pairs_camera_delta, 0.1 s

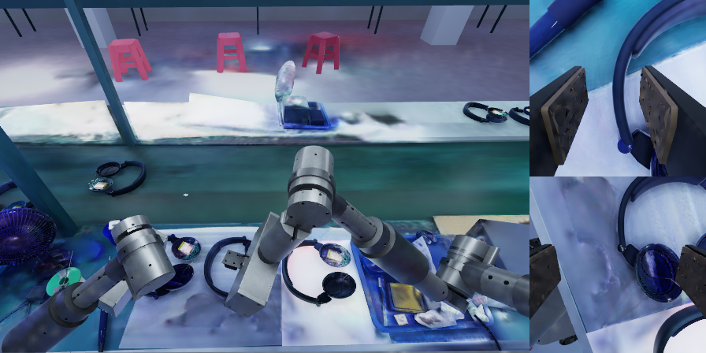R -50 216 510, -35 60 72, 33 -65 69, 77. L -300 255 581, -36 60 72, 35 -63 70, 33. Base. Camera 623, 0 -74 -68

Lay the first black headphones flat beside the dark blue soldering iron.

R: position x=+0 y=+0 z=+0 rotation rx=+0.1 ry=+0.0 rz=-0.1 grip=+1 | L: position x=+4 y=-20 z=-18 rotation rx=+4.7 ry=+0.4 rz=-0.3 grip=+40 | base forward=+0 left=+0 turn_left=+0.0
